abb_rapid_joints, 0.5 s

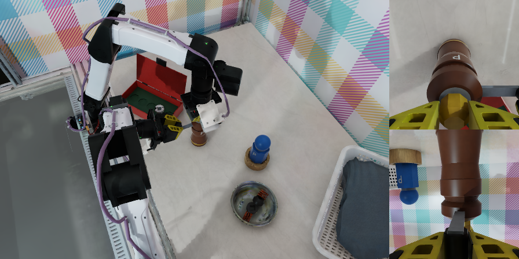R joints 82 122 85 -49 72 -92, 214 67 121, 94 -12 -31, 13 99 2, 17. L joints -41 113 103 -81 0 51, 284 63 140, -2 0 -100, -100 2 2, 22. Camera 46 -413 865, 23 50 -83, 91 -42 0
T_ROB_R: MoveAbsJ [82.4,122.2,84.9,-49.3,71.6,-91.7], vmax, fine, tool0;
T_ROB_R: g_MoveTo 17.3;
T_ROB_L: MoveAbsJ [-40.6,113.0,103.4,-80.6,0.4,50.9], vmax, fine, tool0;
T_ROB_L: g_MoveTo 21.8;

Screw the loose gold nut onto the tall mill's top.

T_ROB_R: g_MoveTo 10.8;
T_ROB_L: MoveAbsJ [-40.8,111.7,100.8,-79.0,-0.7,118.6], vmax, fine, tool0;
T_ROB_L: g_MoveTo 16.0;
